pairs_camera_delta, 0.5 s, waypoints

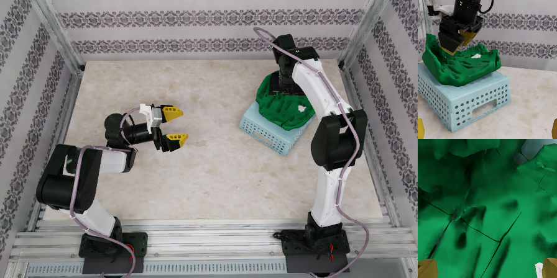R 264 -159 984, 21 17 96, 97 7 -23, 63. L -81 -42 866, 98 -21 6, 21 84 -51, 77. Camera 944, -1 -50 -87

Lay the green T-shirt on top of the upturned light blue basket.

R: position x=+2 y=-14 z=-56 rotation rx=+2.3 ry=+0.0 rz=+0.2 grip=+1 | L: position x=+0 y=+0 z=+1 rotation rx=+0.4 ry=-0.1 rz=+0.0 grip=+1
